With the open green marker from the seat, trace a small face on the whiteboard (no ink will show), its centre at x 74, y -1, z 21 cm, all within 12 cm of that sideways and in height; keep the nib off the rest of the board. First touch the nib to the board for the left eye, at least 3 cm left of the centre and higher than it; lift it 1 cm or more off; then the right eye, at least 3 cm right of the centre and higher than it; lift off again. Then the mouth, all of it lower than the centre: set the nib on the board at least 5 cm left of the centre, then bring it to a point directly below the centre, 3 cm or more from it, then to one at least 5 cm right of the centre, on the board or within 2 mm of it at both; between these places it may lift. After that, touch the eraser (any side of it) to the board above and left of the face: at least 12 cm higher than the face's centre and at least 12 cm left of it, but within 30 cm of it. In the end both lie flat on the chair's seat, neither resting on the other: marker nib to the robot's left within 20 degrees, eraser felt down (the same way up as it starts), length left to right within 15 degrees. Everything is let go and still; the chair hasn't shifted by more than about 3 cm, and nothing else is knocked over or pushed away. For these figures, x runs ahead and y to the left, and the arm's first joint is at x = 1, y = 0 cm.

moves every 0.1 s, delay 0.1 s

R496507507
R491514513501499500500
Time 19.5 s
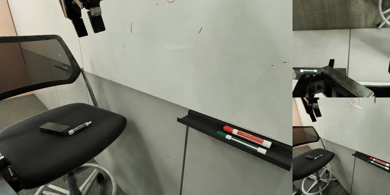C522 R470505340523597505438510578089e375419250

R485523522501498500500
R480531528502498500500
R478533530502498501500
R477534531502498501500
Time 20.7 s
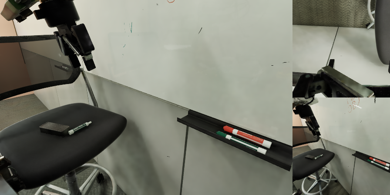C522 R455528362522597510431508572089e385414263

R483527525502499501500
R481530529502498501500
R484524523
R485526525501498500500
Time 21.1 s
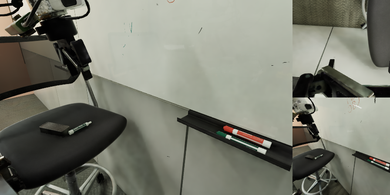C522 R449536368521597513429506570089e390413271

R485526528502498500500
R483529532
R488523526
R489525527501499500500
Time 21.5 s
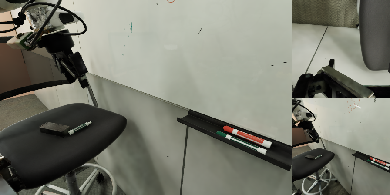C522 R443544375520597515427505568089e395413279

R490526530502498500500
R487529533
R490524527
R489526528501499501500
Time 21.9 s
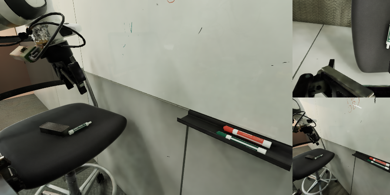C522 R438552382520597516425505566089e401414287

R489527531502498501500
R486530534502498501500
R489525528
R487526530502499501500
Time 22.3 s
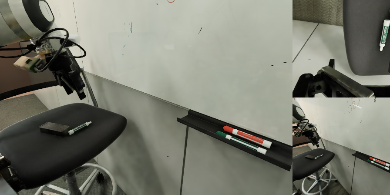C522 R434559389520596518424504564089e408417296

R485527532502498501500
R483530535502498500500
R487525528
R487527530502499501500
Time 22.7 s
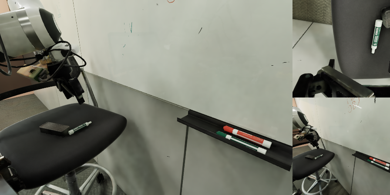C522 R429567396518596519422503562089e414422306

R487528532502498500500
R487529533503498500500
R489525528
R490523526
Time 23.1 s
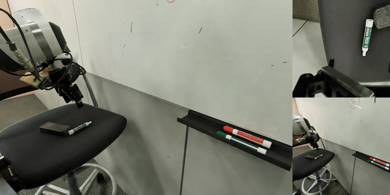C522 R424574404517596521420501560089e417427315

R493520523502499500500
R494516521
R495514519
R496512516
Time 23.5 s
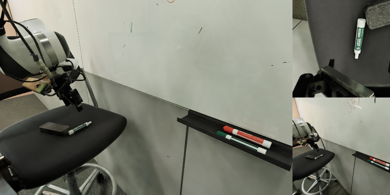C522 R421580409516596522419500559089e418432321

R497509514
R498508512502499499500
R499507511
R499507511
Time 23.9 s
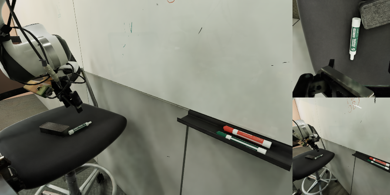C522 R419583412516596522419500559089e418435325

R499506510
R500504509
R501503507
R502501505
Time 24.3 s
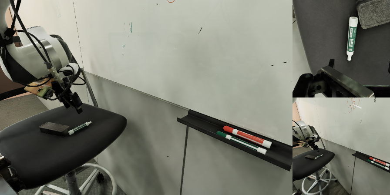C522 R418585413516596523419500558089e418437326

R503500504
R503500504
R503500503
R502500503
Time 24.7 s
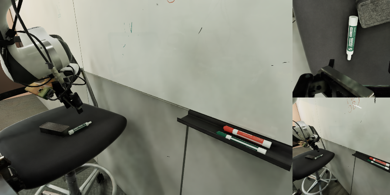C522 R418585414516596523419500558089e418437327

hold
hold
hold
hold
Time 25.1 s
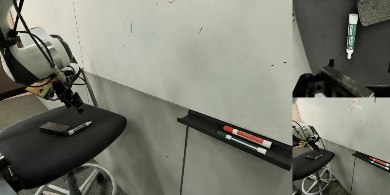C522 R419585415517596524419500558089e418438327

hold
R502513498
R503527497500502500500
R503537496
R502540498
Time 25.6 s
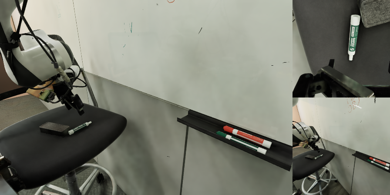C522 R420588414517595524419500559089e418439329

R501537501
R500530503
R500520504
R500515505
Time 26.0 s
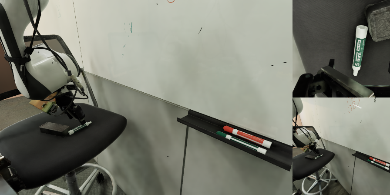C522 R420599412517596523420500560089e418446335

R500511504
R500510503
R500510502
R499510502
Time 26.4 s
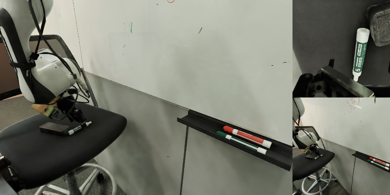C522 R420603413517596523420500560089e417449337

R499510502
R499509502
R499506502500501500460
R500504502500501500460
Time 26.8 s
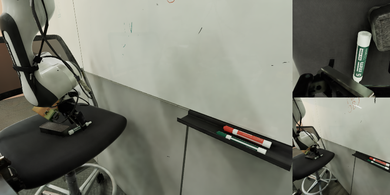C522 R420605413518596523420500560088e417451339

R500501501500501500460
R500500501500501500460
R500500500500501500460
R500500500500500500460
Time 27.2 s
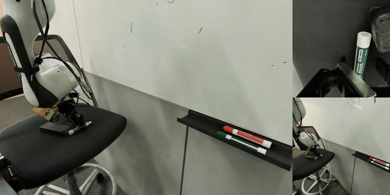C522 R420606413518596523420500560050e417452339

R500500500500500500460
R500500500500500500466
R500500500500500500477
R500500500500500500483
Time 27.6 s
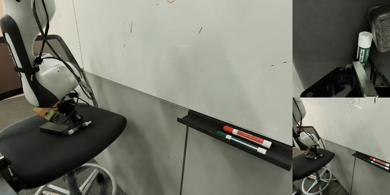C522 R420606413518596523420500560018e417452339

R500500500500500500483
R500500500500500500483
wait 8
R500486500
R500473500
R503451499
R506432496
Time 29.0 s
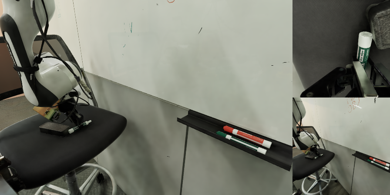C522 R420604415517596524421499561018e417450338

R516421488498500500490
R524417481497501499490
R533420475496501499490
R538425471495502499490
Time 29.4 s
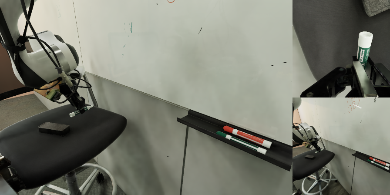C522 R424584419516595526422496563018e419440328

R542430470495502499490
R544434471495502499490
R544437472495501499490
R544438473495501499490
